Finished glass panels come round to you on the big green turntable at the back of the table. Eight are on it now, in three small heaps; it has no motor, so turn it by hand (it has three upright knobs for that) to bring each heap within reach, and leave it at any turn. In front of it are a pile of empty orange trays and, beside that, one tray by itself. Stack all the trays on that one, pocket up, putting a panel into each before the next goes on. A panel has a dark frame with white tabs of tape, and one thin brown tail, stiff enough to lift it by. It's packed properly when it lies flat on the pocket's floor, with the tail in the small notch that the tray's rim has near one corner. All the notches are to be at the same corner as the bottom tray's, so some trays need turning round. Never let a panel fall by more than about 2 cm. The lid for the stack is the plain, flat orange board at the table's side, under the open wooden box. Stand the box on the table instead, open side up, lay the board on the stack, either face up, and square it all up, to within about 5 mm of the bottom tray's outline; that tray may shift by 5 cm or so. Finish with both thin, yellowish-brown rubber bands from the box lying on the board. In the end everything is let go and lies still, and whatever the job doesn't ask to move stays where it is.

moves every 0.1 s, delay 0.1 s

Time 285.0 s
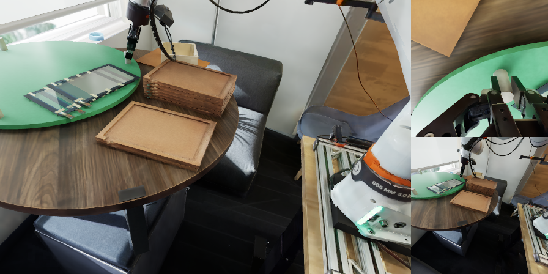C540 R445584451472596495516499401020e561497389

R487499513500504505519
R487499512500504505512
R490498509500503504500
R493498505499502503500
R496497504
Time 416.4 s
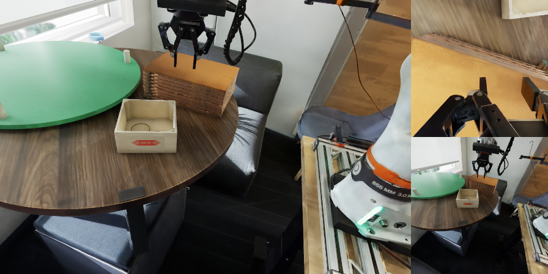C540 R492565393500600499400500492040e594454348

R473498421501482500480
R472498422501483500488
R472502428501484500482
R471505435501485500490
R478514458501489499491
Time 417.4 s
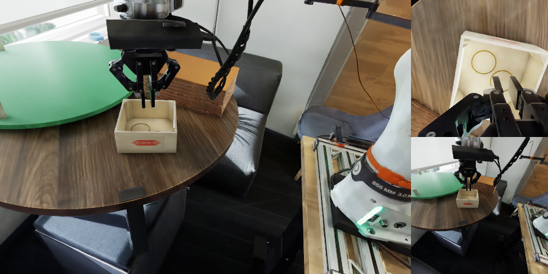C540 R479570359501600500405501467016e588456343

R497500501
R498500501
hold
hold
hold
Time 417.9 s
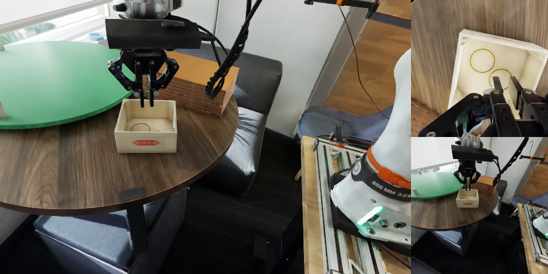C540 R479570360501600500405500468016e587456343

hold
hold
hold
hold
hold
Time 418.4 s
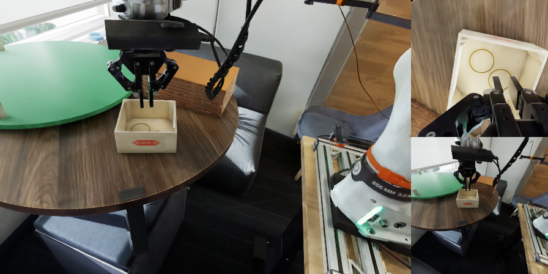C540 R479570360500600500405500467016e586456343

hold
R501506501
R501513500
R501522500
R502530500
R502534499
R503535499
R503534499
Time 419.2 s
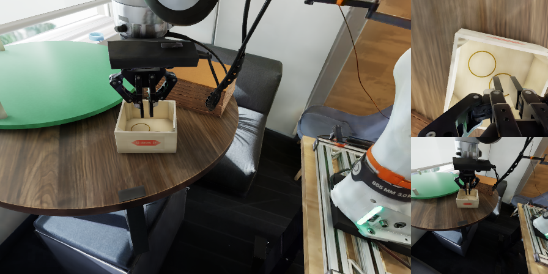C540 R478581360501600501406501467016e582458342

R502533498
R502529498
R502526497
R502517497
R502509496
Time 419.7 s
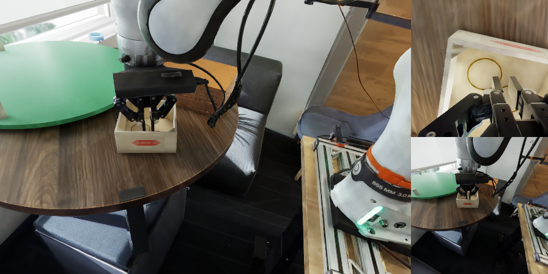C540 R479591361501600502406502466016e577460342

R501503496
R501499496497501501500
R502499496497501501500
R502499496
R502499497
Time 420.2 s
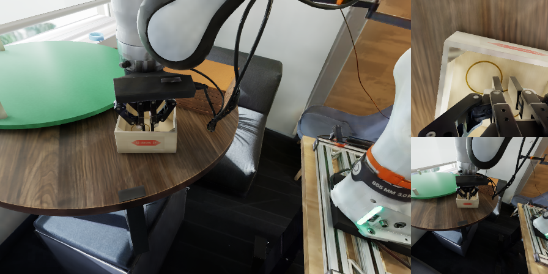C540 R478592360501600501406501467016e576461342

R503499498
R503499499
R502498499
R502498499
R501497499
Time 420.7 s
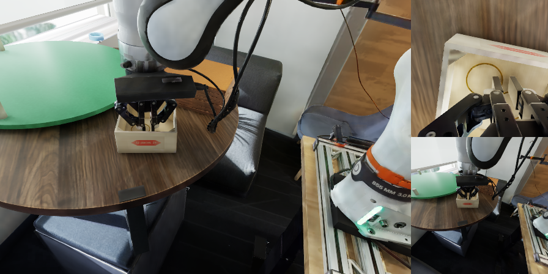C540 R479592360500600500406500467016e576461343

R501497499
R501498499
hold
hold
hold
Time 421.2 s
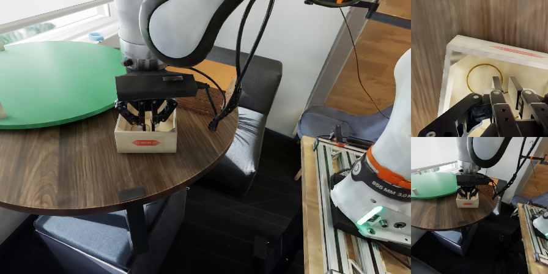C540 R479591360500600500406500467016e577460343

R500504501
R500507501
R499507501
R498509501
R497511501
R497511501
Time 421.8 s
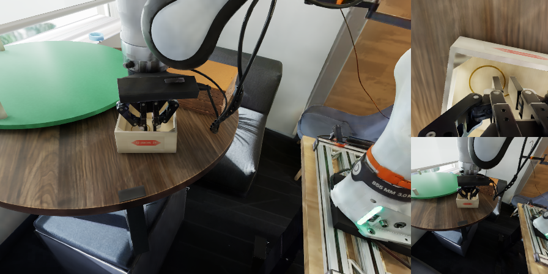C540 R480592359500600499406500467016e577460343

R496510501
R496509501
R495508501
R495507501
R495507501
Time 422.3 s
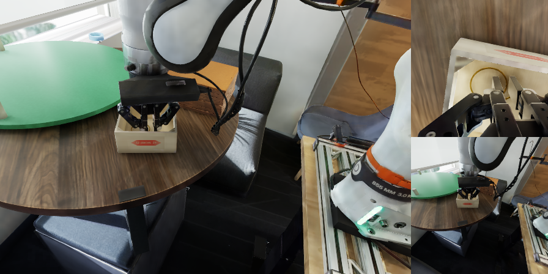C540 R480593359500600499406500467016e577461343

R495506501
R496504501
R496502501
R496501501
R496500501
R497500501
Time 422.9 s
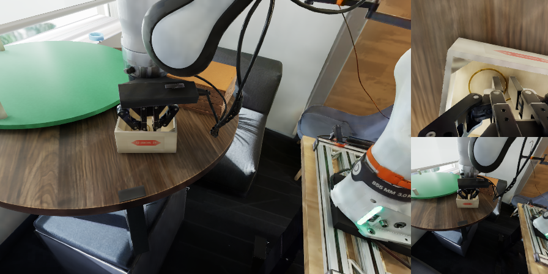C540 R480594360500600500406500467016e576461343

R498500501500500500484
R499500500500500500484
R500500500500500499486
hold
hold
